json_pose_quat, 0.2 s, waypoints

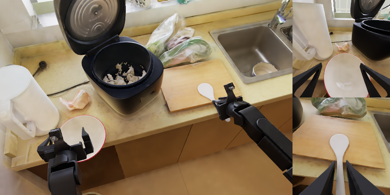R 491 -343 39, 81 9 -58, 14 -99 3, 28. L 449 239 146, 94 1 -34, 1 -100 -1, 99. Camera 113 71 773, 54 -15 -83, -27 -96 0
{"right": {"position": [0.491, -0.343, 0.039], "rotation": [0.017, -0.887, -0.070, -0.456], "gripper": 0.028}, "left": {"position": [0.449, 0.239, 0.146], "rotation": [0.004, -0.820, 0.000, -0.572], "gripper": 0.099}}

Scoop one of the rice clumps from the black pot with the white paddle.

{"right": {"position": [0.487, -0.343, 0.028], "rotation": [0.022, -0.853, -0.061, -0.518]}, "left": {"rotation": [0.004, -0.820, -0.001, -0.572]}}
